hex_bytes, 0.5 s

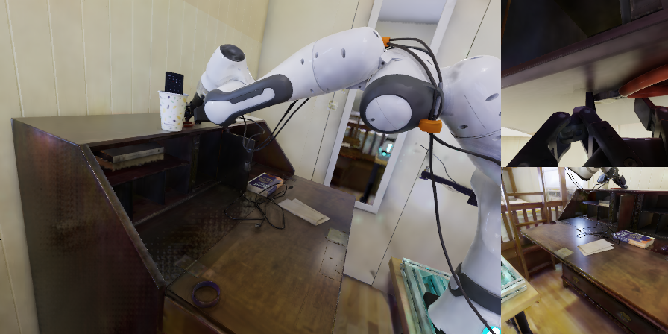R -190 159 918, -38 67 64, -86 1 -52, 47. Camera 421, 5 32 95, 99 -17 0

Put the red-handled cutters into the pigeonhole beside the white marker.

7FE7FD7FA8088057F9FED
